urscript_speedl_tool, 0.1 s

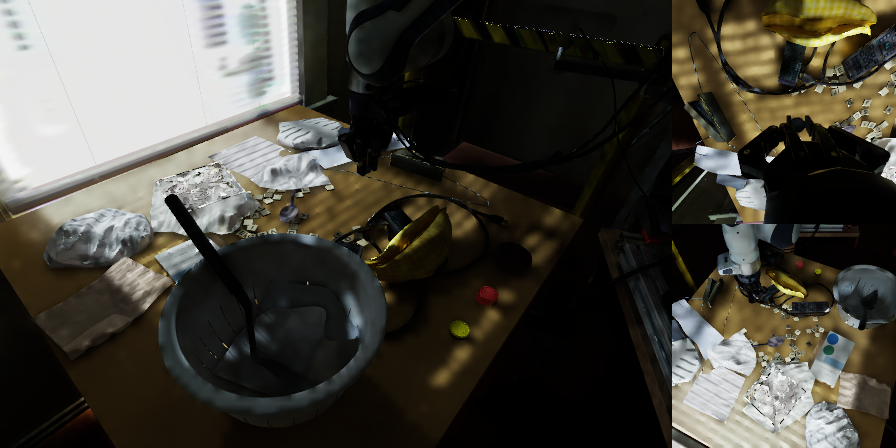R 73 430 711, 4 100 -1, -78 2 -63, 29. Camera 534, 1 64 77, 100 -2 0

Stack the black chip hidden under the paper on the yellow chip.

speedl(in_tool([0.135, 0.051, -0.001, 0.01, -0.01, -0.16]), a=5)
rq_move(255)
